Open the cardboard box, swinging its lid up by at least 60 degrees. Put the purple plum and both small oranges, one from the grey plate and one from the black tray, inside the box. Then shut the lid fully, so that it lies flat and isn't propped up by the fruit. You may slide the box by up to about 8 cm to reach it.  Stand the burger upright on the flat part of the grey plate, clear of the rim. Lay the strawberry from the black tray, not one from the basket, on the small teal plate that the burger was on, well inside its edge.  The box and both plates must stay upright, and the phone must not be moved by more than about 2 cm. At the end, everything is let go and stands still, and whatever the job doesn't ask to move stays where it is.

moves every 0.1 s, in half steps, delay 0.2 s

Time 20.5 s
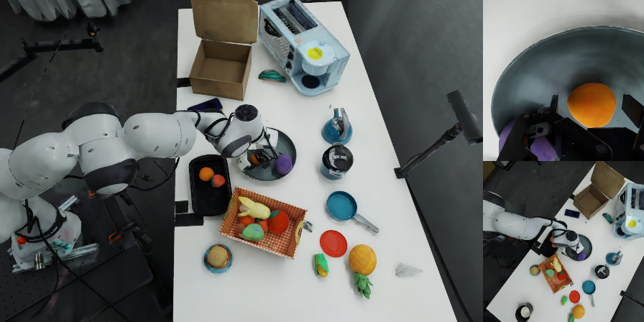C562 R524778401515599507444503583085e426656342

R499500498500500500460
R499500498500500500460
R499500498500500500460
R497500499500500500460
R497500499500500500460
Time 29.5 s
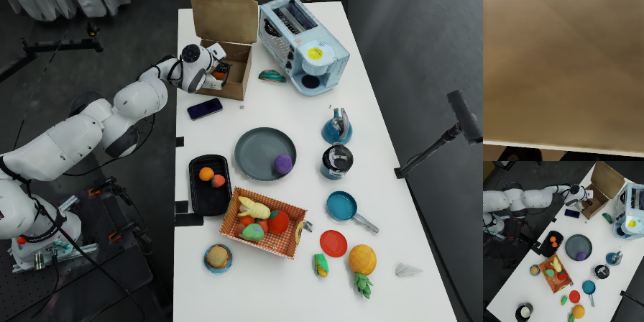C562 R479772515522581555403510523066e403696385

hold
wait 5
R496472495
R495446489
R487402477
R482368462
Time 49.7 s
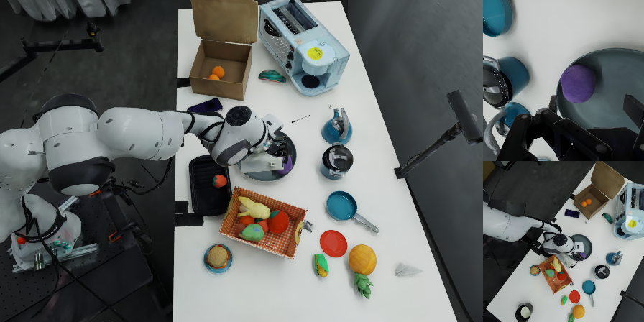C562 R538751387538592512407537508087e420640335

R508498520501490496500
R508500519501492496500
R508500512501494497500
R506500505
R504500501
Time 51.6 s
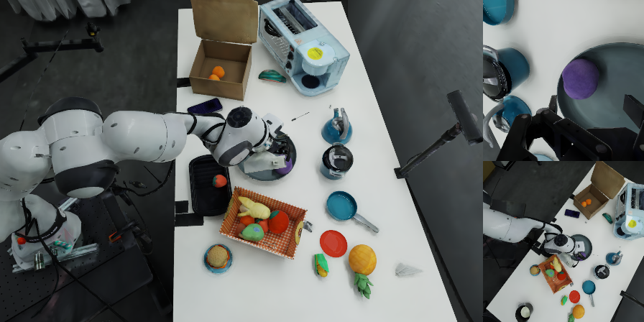C562 R540755390538591514408538503087e423646335

R558602520
R552576519
R545554517498502494500
R536528514496502495500
R526512509496500495500
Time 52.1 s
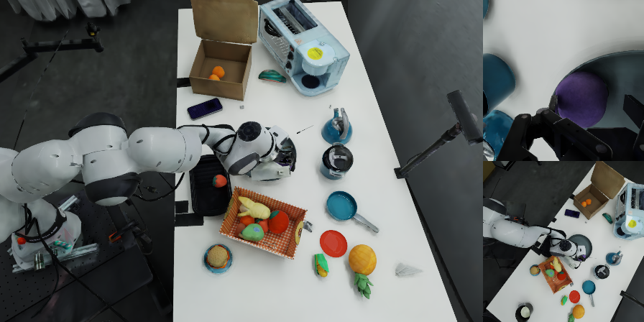C562 R546773391537592515407537504087e429661337

R519502507
R511498503
R509498501
R504500501
hold
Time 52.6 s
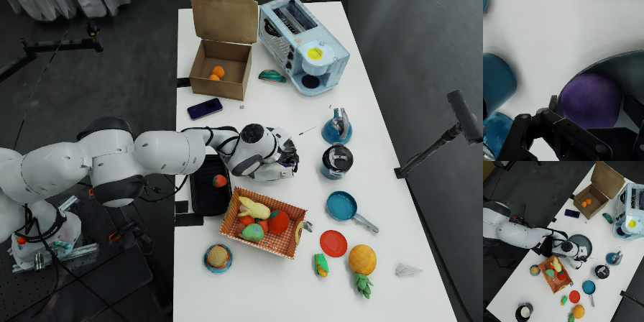C562 R549774392539591515408539504087e430666339

hold
hold
hold
hold
hold
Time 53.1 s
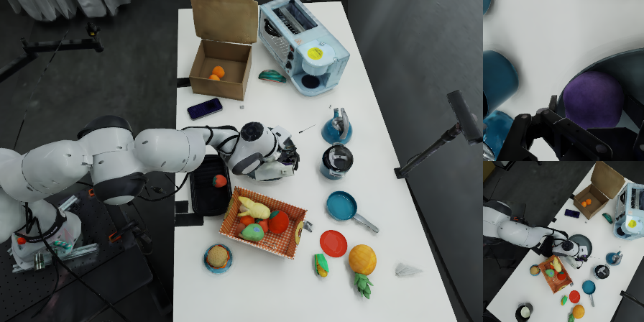C562 R550774393540591514408540503087e430666340

hold
hold
hold
R498498501501502502460
R498498501501502502460
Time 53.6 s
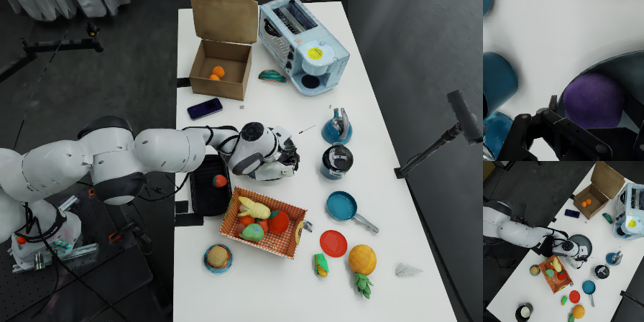C562 R549774392540591514408540503087e430666340

R499498503502502499460
R499498503502502499460
R499500503502502499460
R499500503502500499460
R499500503500500500460
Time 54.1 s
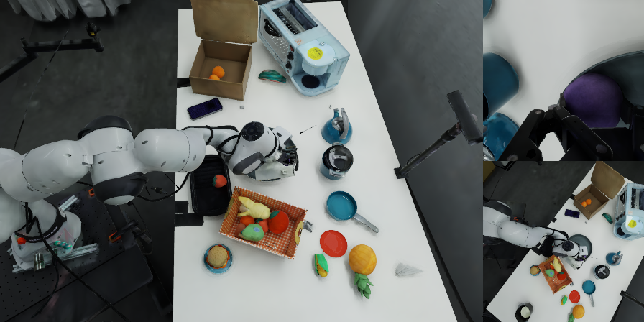C562 R550774392539591513408539504066e430666340

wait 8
R500472500
R500444500
R498396501
R495356497
R479330507501502504490
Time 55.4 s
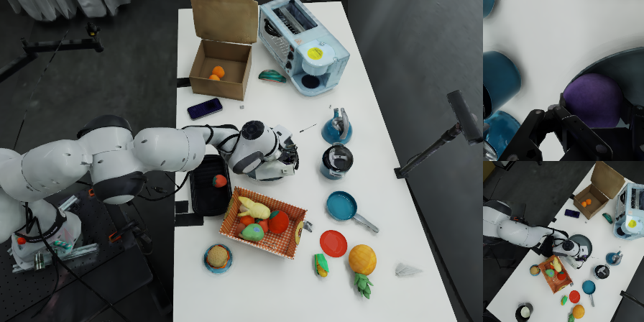C562 R550772393540590514409540504066e429664340

R463320516502502506490
R438340544504504507490
R417364570507504508490
R401404598509506510490
R391434615509508510490
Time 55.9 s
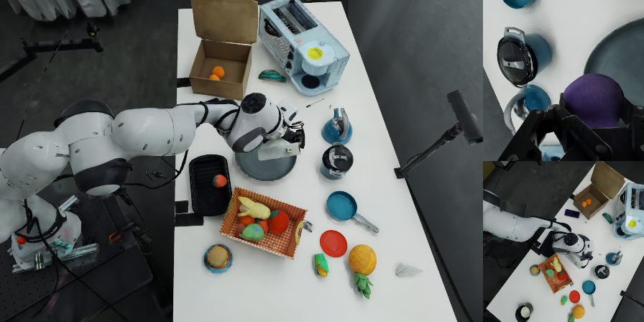C562 R550739401542589516409542507066e423649341

R389460627511510509490
R390472631511510507490
R395480627511510507490
R401482625512510505490
R406486623511512503490
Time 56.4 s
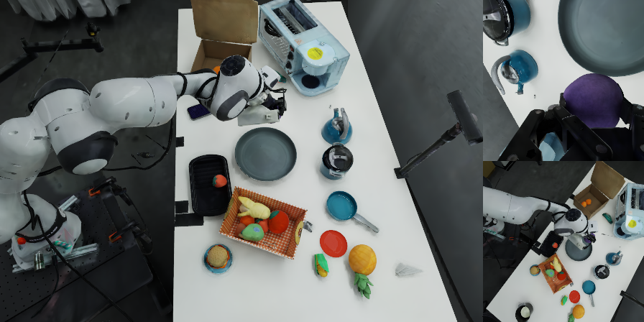C562 R531731429539589522408537514066e415640349

R411488624513512500490
R413492625513510500490
R418496628514510498490
R423504629514510498490
R428512631513510496490
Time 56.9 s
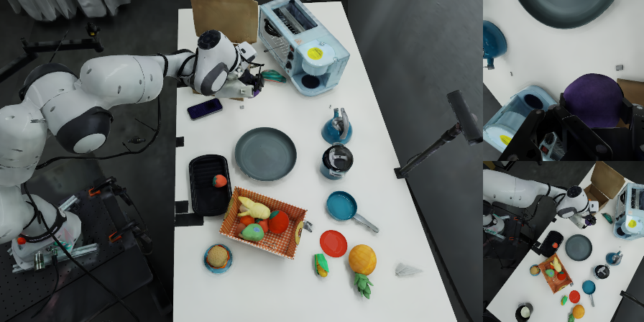C562 R514730454537589526408532522066e410639358

R431524637513510496490
R438534643515510495490
R447542638515508495490
R454546634515508495490
R471540608511506495490
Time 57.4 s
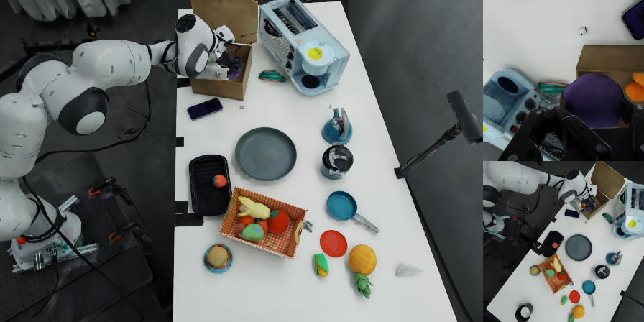C562 R495733479538587531409528531066e404643370

R487532586508506493490
R506518555506504494490
R518506530504502492490
R525500513502500493490
R525496505502500493490
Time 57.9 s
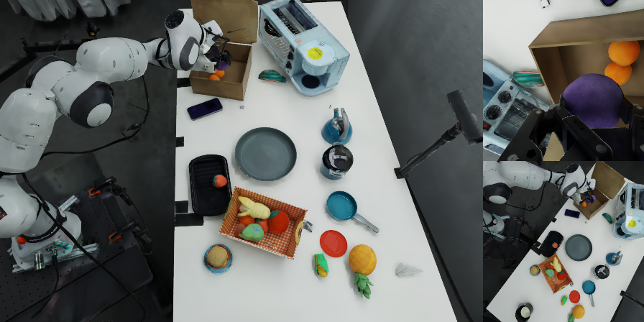C562 R486741496538586535410525536066e401652380

R520498504
R516500503
R512502505
R508502504
R503502503
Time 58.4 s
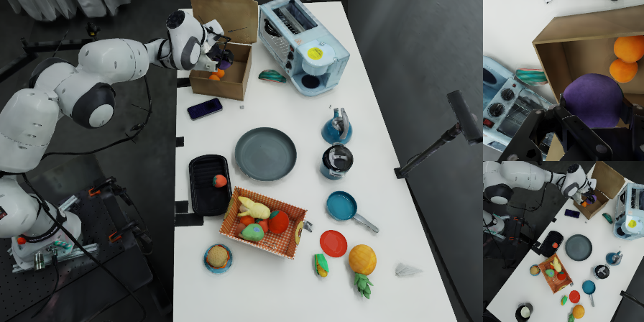C562 R489740497540585535411527537066e401654380

hold
hold
hold
hold
hold
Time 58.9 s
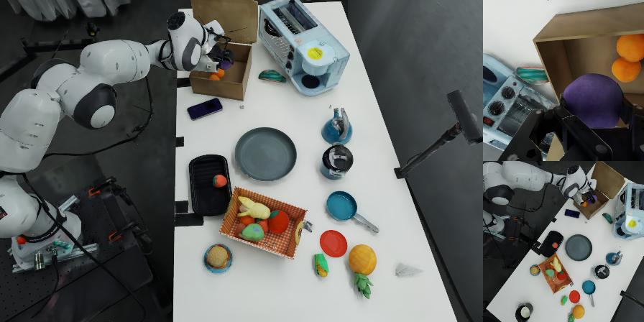C562 R489741497541584535411528537066e402657381

hold
R503522503
R506544506
R512578513
R519604521502502499490
R523618526
R525622532506502498490
R523602533506500498490
R522582531505500496490
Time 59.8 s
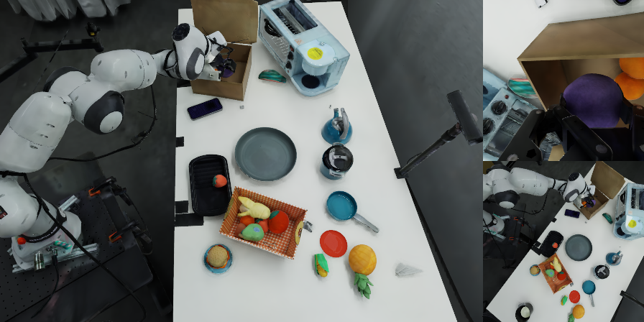C562 R491758498540585534411527537066e403668383

R519558528
R516542524
R512524517
R509512510
R506504505498500501520
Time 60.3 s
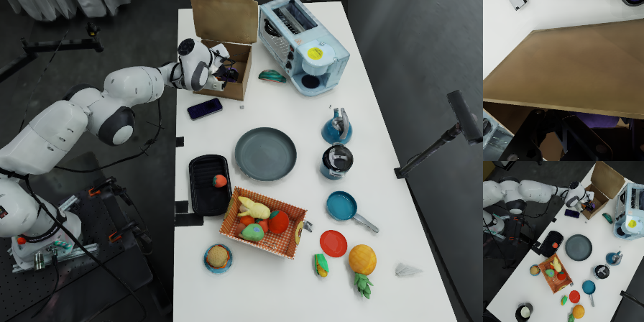C562 R493770502542583537412527539066e404684385

R504500501498500501520
R502500499497498503520
R501502497497498503513
R499504496
R497506499
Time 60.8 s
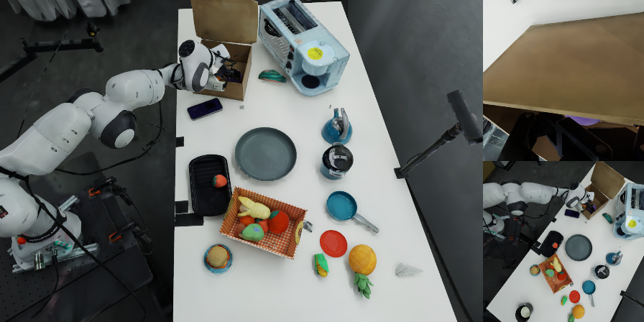C562 R494770502543582537412528539086e403688386

R496504499
R496504501
hold
hold
hold
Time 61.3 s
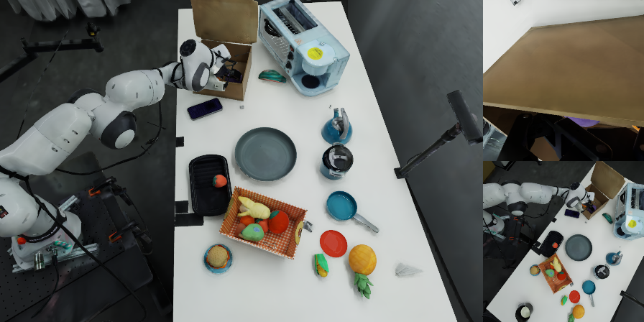C562 R494771502542583537412527538085e403688386

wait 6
R498472492
R495444489
R486398481
R478358471
R463332474496492493495
R446322475493482485495
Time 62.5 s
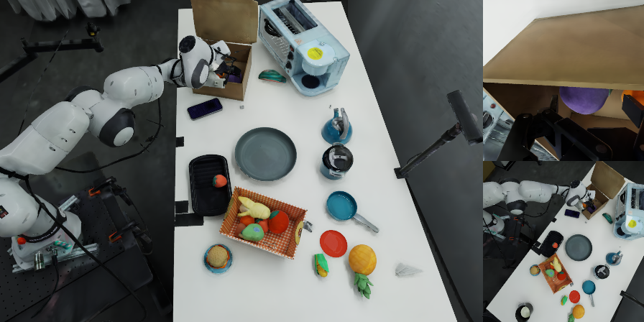C562 R494762504542583538412528538085e403680385

R427336489490468474488
R415356503487454464492
R410382515484448457486
R415398522485444452492
R420406525485442450487
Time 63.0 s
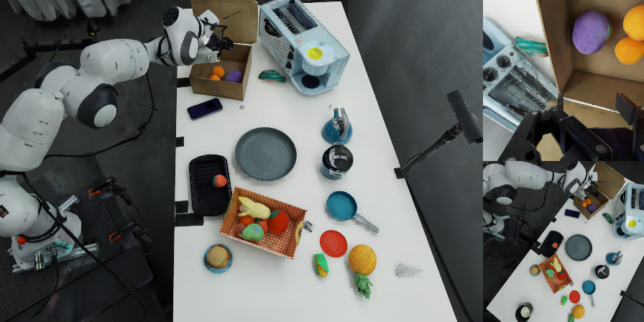C562 R485730509547577544412543519071e399657384

R425406529485442450494
R430402530486442450492
R431400534486442450500
R432398536486440450495
R428400537486440450500
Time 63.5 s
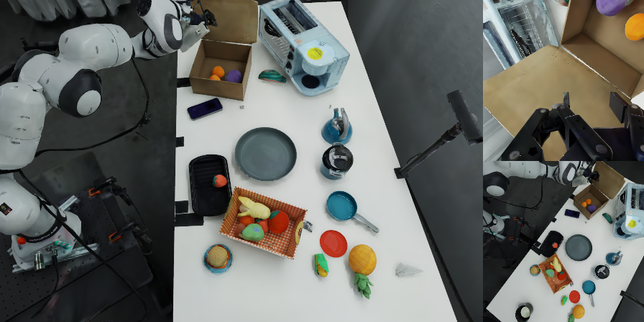C562 R473715519551567555426566487056e393648383

R428404537490442453500
R430410538490444455500
R444426530493454464500
R458440521495464470500
R475462508498476482500
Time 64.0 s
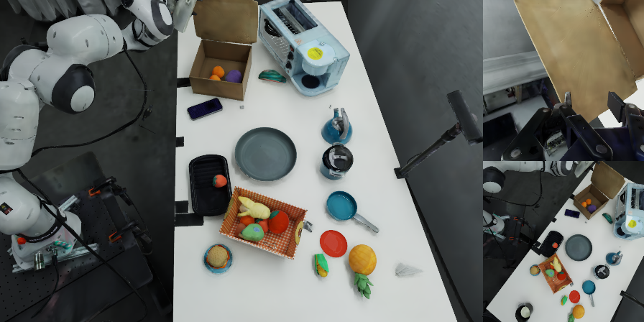C562 R459696530547556568461582459054e391644382

R485478500499486490500
R492490494500492494500
R494492494501494496500
R494494494503496497500
R494494494
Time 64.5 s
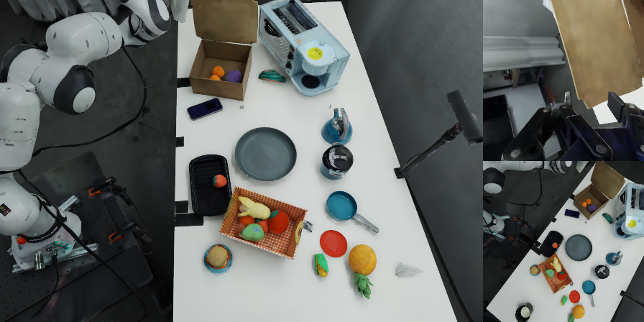C562 R457692531545555571471584454054e391644382

R494494494
R495498491
R495502491
R495502491
R496500493
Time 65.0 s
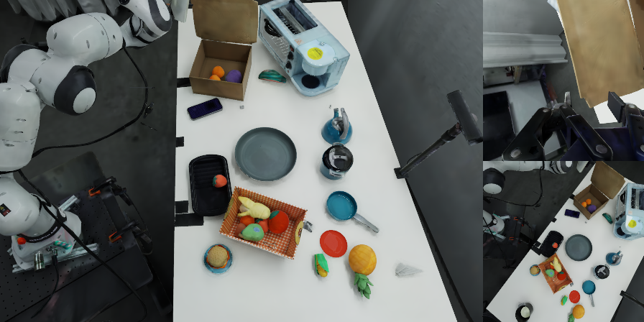C562 R457691532544553572473585454054e391644381

R498498494
R501498496
hold
hold
hold
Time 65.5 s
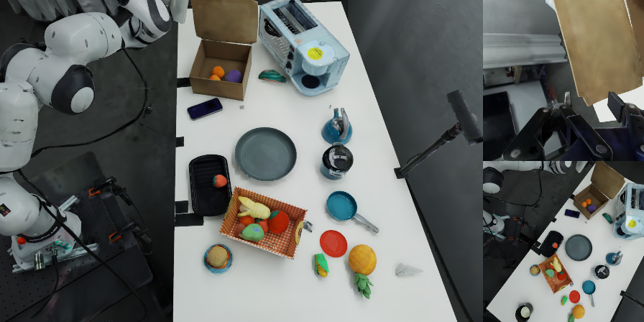C562 R456691530544553572472585455054e391642381

R499500504
R499500504
R499500504
R499500504
R499500504
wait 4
R512510517
R519520534
R531534553
R538548570
R539550572
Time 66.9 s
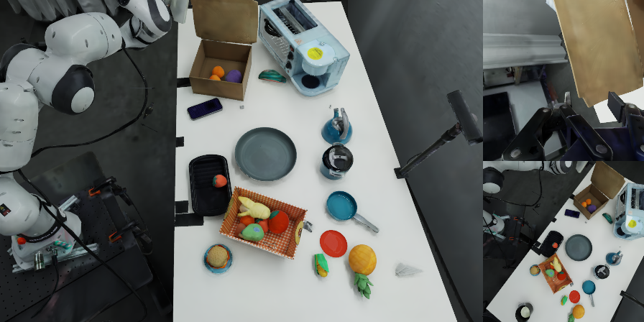C562 R458692532544553572472585455054e392646382

R539546565
R538538553
R536530543
R530520530
R525512519
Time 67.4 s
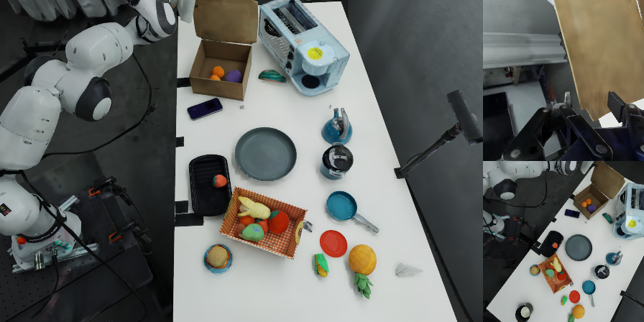C562 R461699541544553572472585455054e394660388

R522508510
R518508503
R516508499
R514510498
R510508499
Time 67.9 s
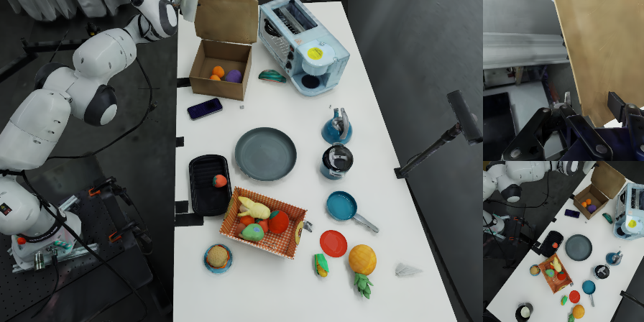C562 R463700544545552573473585456054e393669391

R508506500
R506502500
R504500499
hold
hold
